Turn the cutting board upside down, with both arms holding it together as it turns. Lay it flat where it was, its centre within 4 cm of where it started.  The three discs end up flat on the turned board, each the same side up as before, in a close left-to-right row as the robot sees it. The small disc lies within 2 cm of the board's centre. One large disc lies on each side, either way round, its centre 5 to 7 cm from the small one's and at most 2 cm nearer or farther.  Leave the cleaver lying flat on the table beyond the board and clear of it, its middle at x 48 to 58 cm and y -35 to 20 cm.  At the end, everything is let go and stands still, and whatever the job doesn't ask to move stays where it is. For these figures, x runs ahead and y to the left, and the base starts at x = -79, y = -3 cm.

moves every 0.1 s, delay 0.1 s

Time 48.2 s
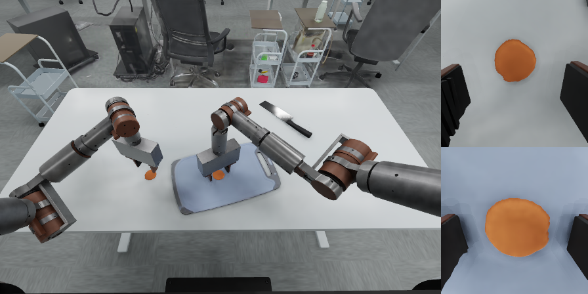C553 R502674350499600500587501548049e565604305 L436664353500600500592500462059e384622305 E500553

R500500500500500500490
R500500500500500500494
R500499500500500500494
R500499500500500500494
R500497500500500500504
R500495500
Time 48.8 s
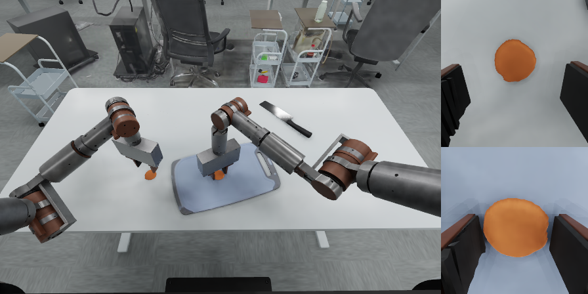C553 R502674350499600500587501548044e565604305 L436664353500600500592500462059e384622305 E500553

R500488501
R500482500
R500489500
R500497501
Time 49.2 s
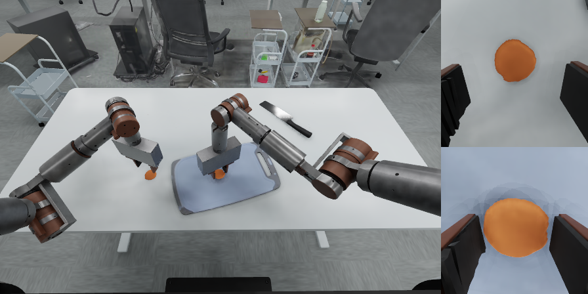C553 R502669350499600500587501549044e566604305 L436664353500600500592500462059e384622305 E500553

hold
hold
R507499499500501500500
R515499498
R530499498500503500500
